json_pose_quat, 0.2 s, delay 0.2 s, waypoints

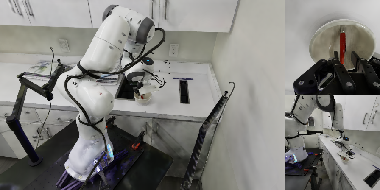R 567 143 61, 20 29 -93, -81 59 1, 34. Camera -334 -480 878, 66 45 -60, 55 -83 -1
{"arm": {"position": [0.567, 0.143, 0.061], "rotation": [0.160, -0.446, 0.877, 0.084], "gripper": 0.034}}

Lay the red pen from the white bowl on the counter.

{"arm": {"position": [0.573, 0.147, 0.049], "rotation": [0.163, -0.449, 0.874, 0.083]}}
